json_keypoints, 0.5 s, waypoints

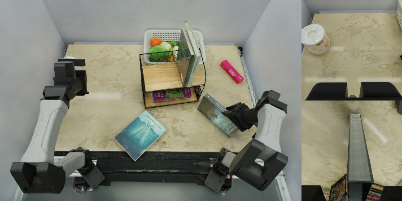R 235 -328 145, 30 28 -91, -68 73 0, 31. L 295 309 216, 73 1 -69, 1 -100 -1, 0. Camera -158 14 939, 49 0 -87, 1 -100 1
{"right": {"points": [198.9, -362.3, 254.2, 252.4, -346.8, 144.9, 217.7, -309.5, 145.1]}, "left": {"points": [207.5, 307.9, 298.8, 294.7, 299.4, 216.2, 294.5, 319.4, 216.4]}}

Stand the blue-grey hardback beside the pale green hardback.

{"right": {"points": [198.9, -360.3, 261.0, 241.1, -332.8, 151.7, 227.4, -318.2, 151.9]}, "left": {"points": [207.0, 306.8, 298.3, 294.9, 299.3, 216.3, 294.5, 319.3, 216.5]}}
